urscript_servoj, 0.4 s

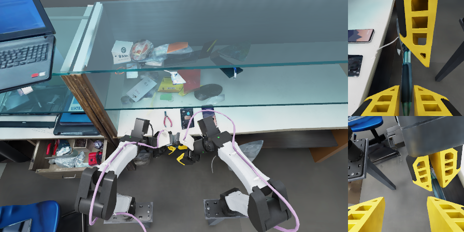R joints 21 69 49 -44 -45 -46, 202 -19 139, 4 77 -64, 98 -15 -12, 48. L joints -16 80 44 -24 52 57, 249 12 106, 8 -84 -53, -100 -6 -6, 13. Camera -132 -1 956, 54 0 -84, -4 -100 -3
servoj([0.3668, 1.2082, 0.8543, -0.7654, -0.7867, -0.8109]) # right
rq_move(124) # right
servoj([-0.2763, 1.3991, 0.7693, -0.4107, 0.9046, 1.0009]) # left
rq_move(220) # left

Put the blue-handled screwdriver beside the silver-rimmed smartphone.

servoj([0.2909, 1.3328, 0.9239, -0.8107, -0.8642, -1.0766]) # right
servoj([-0.2516, 1.4448, 0.7519, -0.4558, 1.0002, 1.0917]) # left
rq_move(237) # left
